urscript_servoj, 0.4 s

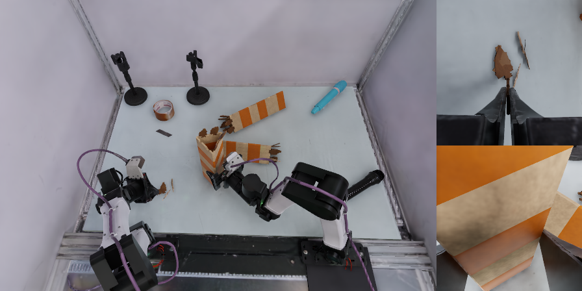R joints 61 112 35 76 17 1, 271 80 100, 72 69 -2, 69 -72 0, 73. L joints 31 51 19 -29 39 19, 194 304 48, 65 -37 -66, -13 -92 38, 2. Camera -184 21 963, 53 6 -85, 4 -100 -4
servoj([1.0729, 1.9626, 0.6101, 1.3236, 0.3026, 0.0145]) # right
rq_move(38) # right
servoj([0.5480, 0.8855, 0.3257, -0.5125, 0.6887, 0.3366]) # left
rq_move(249) # left

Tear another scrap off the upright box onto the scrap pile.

servoj([1.0708, 1.9677, 0.6066, 1.2813, 0.3001, 0.0146]) # right
rq_move(56) # right
servoj([0.5513, 0.8800, 0.3170, -0.5096, 0.7146, 0.3397]) # left
rq_move(255) # left
